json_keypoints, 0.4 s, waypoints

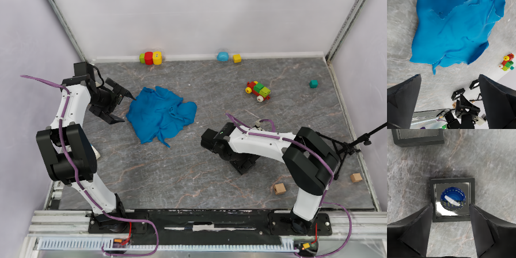R 220 -128 43, 35 -49 -80, -81 -59 1, 55. L 381 297 139, 39 -29 -88, 71 -51 48, 85. Camera -168 11 945, 50 4 -87, 1 -100 -4
{"right": {"points": [177.7, -69.1, 139.0, 250.1, -105.6, 42.9, 189.7, -150.0, 43.5]}, "left": {"points": [335.0, 332.2, 243.7, 418.5, 270.5, 163.9, 344.1, 324.2, 113.3]}}

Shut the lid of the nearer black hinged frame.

{"right": {"points": [174.1, -62.7, 138.8, 243.9, -96.0, 39.5, 182.2, -140.7, 40.4]}, "left": {"points": [334.2, 332.7, 243.2, 418.3, 270.4, 164.2, 343.6, 324.2, 112.8]}}
